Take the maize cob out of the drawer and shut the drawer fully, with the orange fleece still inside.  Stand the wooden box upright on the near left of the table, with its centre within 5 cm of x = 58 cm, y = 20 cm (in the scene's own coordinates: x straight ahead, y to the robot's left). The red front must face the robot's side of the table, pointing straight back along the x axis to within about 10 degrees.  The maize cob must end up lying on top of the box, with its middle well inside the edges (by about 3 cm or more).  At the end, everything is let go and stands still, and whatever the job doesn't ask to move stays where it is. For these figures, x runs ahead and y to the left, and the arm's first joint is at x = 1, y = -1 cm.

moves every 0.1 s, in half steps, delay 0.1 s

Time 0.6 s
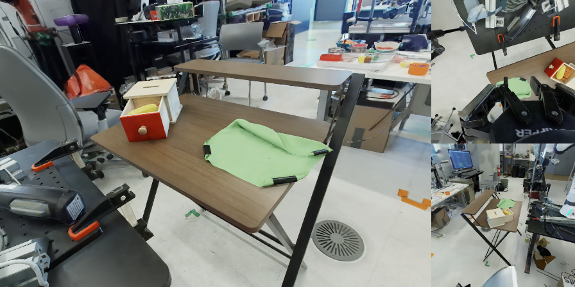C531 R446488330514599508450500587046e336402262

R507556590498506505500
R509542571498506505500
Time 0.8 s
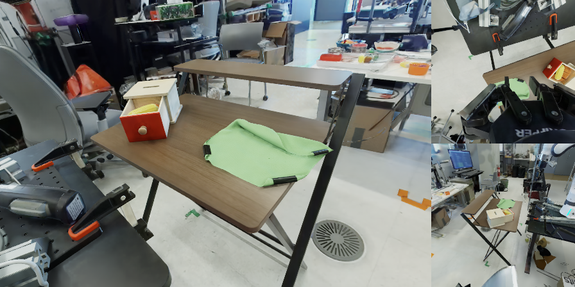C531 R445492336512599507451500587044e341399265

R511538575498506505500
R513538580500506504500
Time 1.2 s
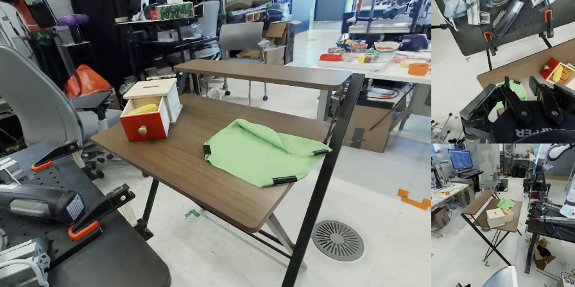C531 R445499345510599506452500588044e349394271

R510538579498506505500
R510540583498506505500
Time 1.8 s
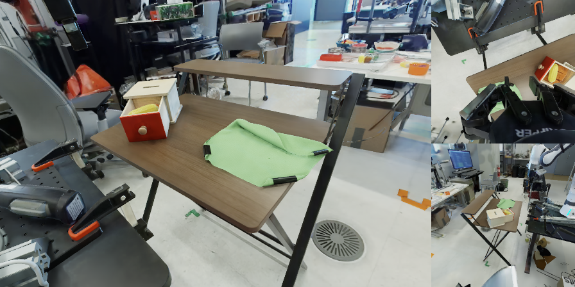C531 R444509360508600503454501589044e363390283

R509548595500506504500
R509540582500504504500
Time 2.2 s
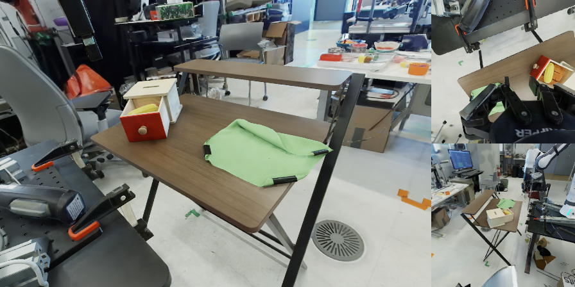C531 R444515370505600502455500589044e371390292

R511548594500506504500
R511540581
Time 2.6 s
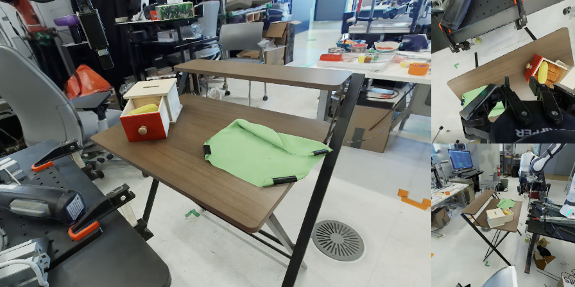C531 R443521381502600502456500590044e380391301

R512550592498504501500
R512542578
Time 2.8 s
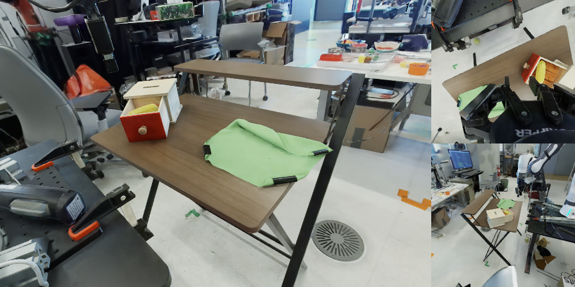C531 R443524385502600501456500590044e384393305

R511546581498504501500
R513548584
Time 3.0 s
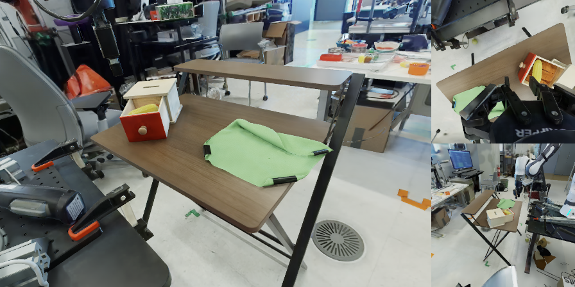C531 R443527390501600500457500590044e388394309

R513552593500504500500
R510544579
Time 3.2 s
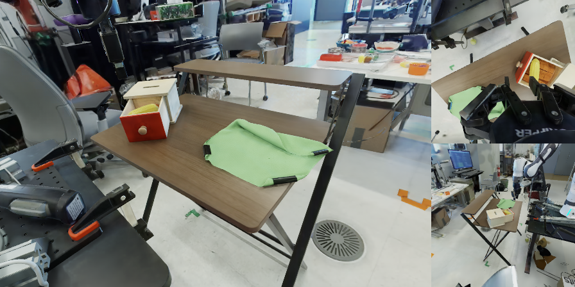C531 R443531395500600500457500590044e391397313

R511544576
R512542572
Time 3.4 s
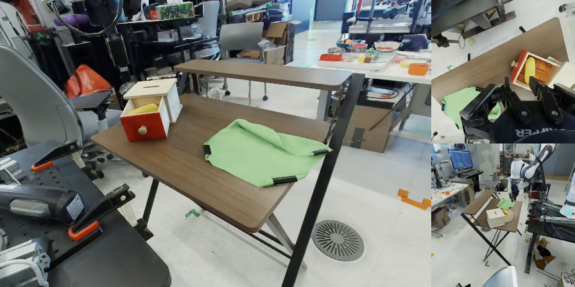C531 R442534400500600500457500590044e394399317

R512538569
R513534565
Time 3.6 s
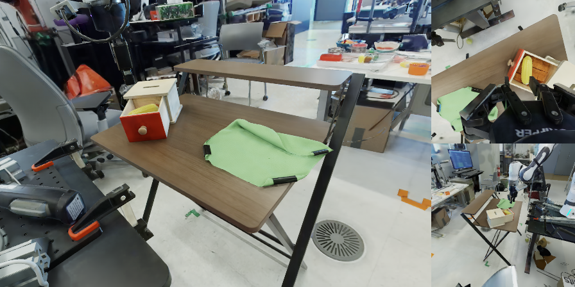C531 R442537404500600499457500591044e396401321

R513530556
R513520542
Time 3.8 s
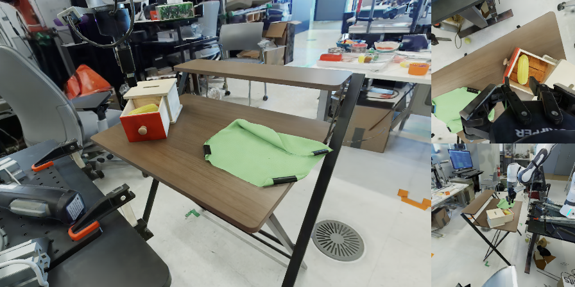C531 R442540408499600499457500591044e398404324

R515516537
R513512533
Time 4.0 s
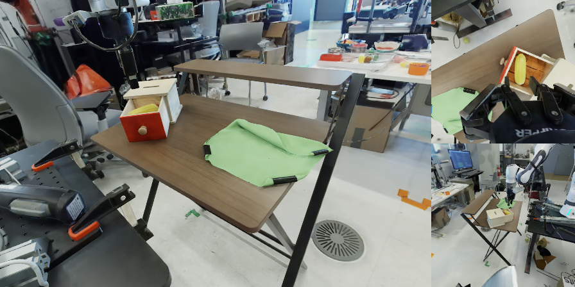C531 R442541410499600499458500591044e400405326

R513510532
R512512530
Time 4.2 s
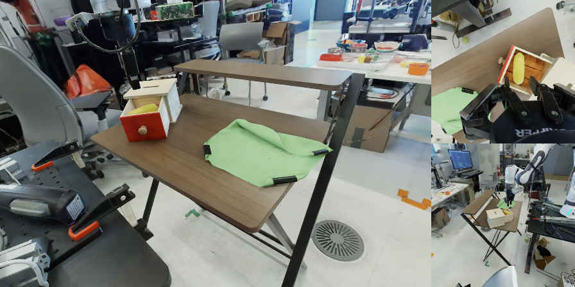C531 R442542412499600500458500591044e400406327

R512512530
R514512529
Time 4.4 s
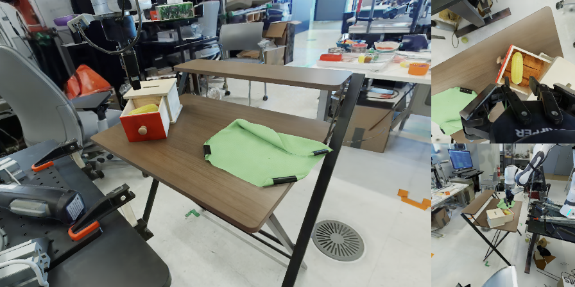C531 R442543413499600500458500591044e401407328

R514510525
R513506518
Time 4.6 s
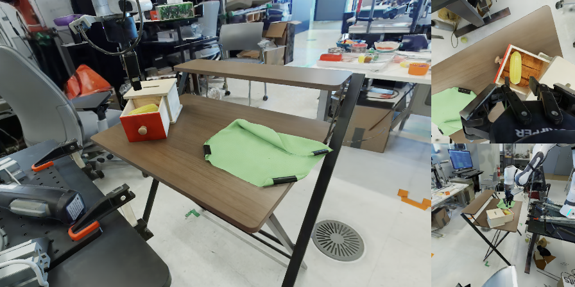C531 R442544414499600500458500591044e401408329

R513504514
R514500511
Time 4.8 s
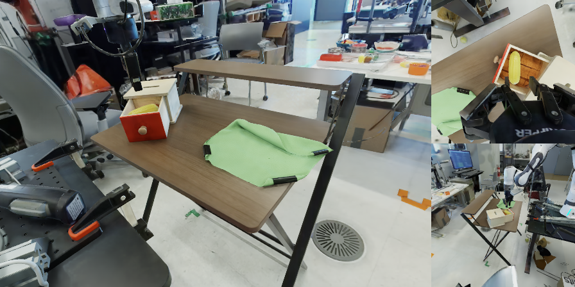C531 R442544415499600500458500591044e402408329

R514500511
R512500512
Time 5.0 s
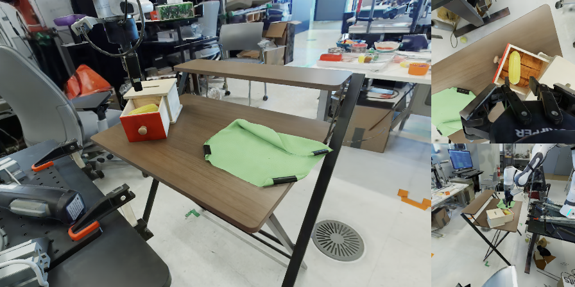C531 R442544415499600500458500591044e402408329

R510500511
R506502508
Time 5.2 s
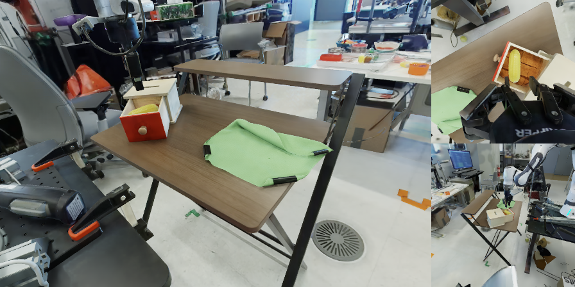C531 R443544416500600500458500591044e402409330

R504502505
hold
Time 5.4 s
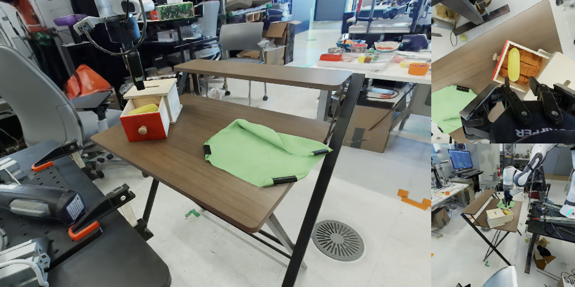C531 R443544417501600500458500591045e402409330

hold
hold
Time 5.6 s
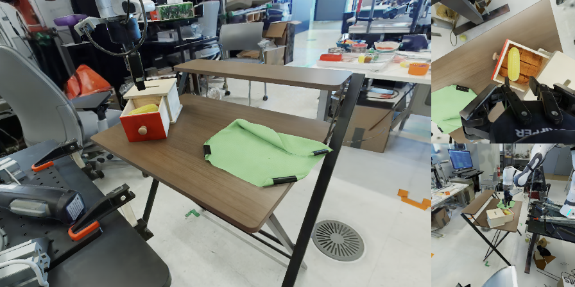C531 R444545417501600500459500591045e402409330

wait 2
R500516500
R504534503
R504560505
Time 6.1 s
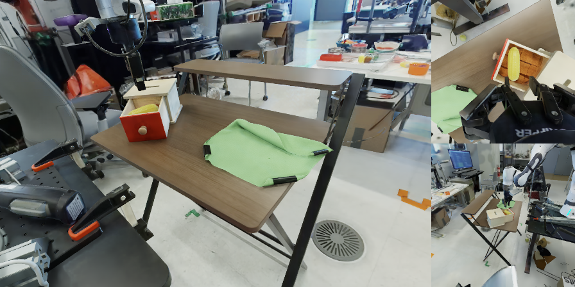C531 R444545417501600500458500591045e402410331

R506574508499498503500
R507574510
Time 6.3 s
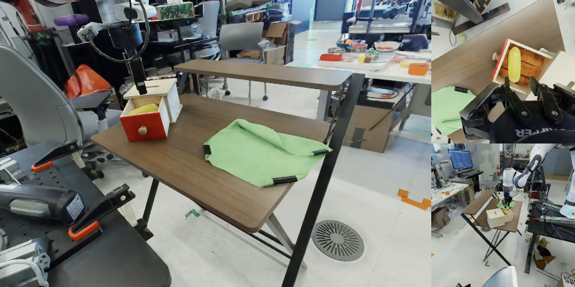C531 R444549417501600500458500591045e404411332

R507566510
R506554508
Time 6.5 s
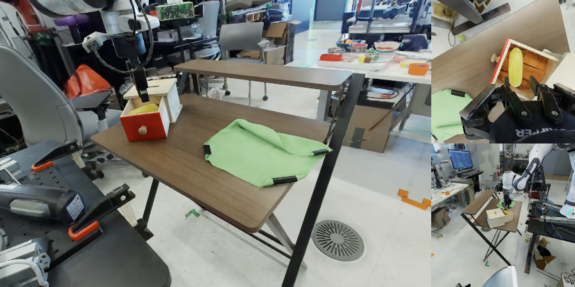C531 R444555417500600500458500591045e405414335

R505542506
R503530505
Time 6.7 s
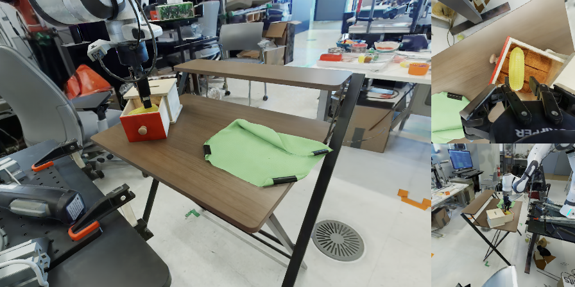C531 R444559417500600500458500591045e407417336

R503524505
R502520504
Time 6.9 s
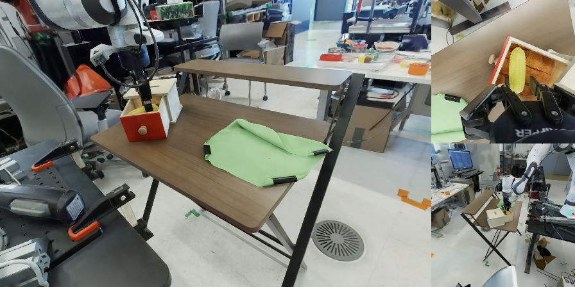C531 R444561417500600500458500591045e408418338

R502518504
R503520501
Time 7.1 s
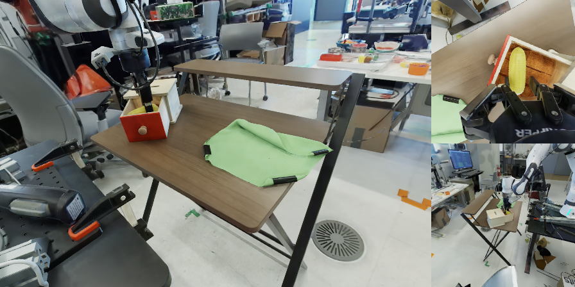C531 R444563418500600500458500591045e408419338

R503520501
R503516501
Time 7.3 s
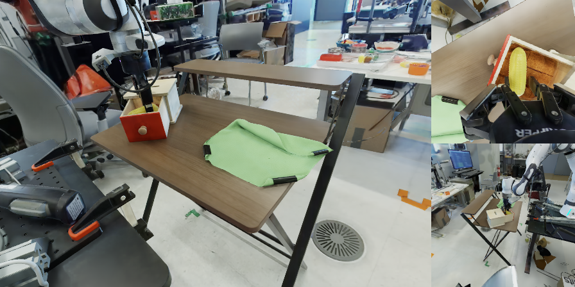C531 R444564418500600500457500591045e408420339

R501510502
R502504504
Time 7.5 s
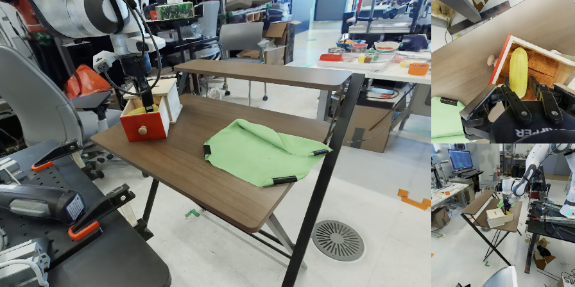C531 R445566418499600500457500590045e409421339

hold
hold
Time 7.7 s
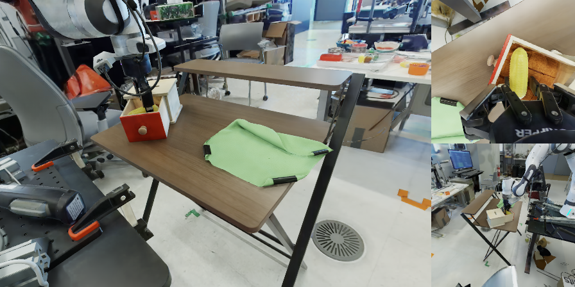C531 R445566418500600500457500590045e409421339

hold
R501500502499500498460
R501500502500500500460
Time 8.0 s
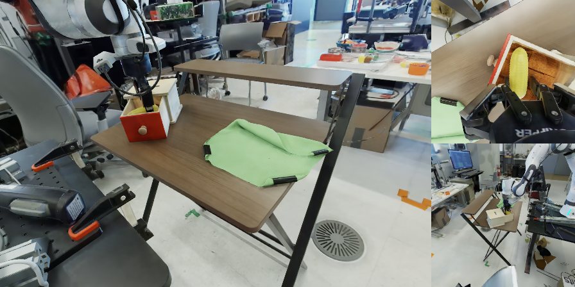C531 R445566418500600500458500591043e409421340

R500500500500500500460
R499502498500500500469
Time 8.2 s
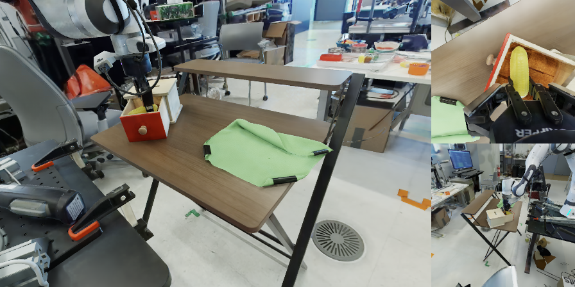C531 R445566418500600500458500591028e409421340

R498502496500500500476
R498500496500500500476
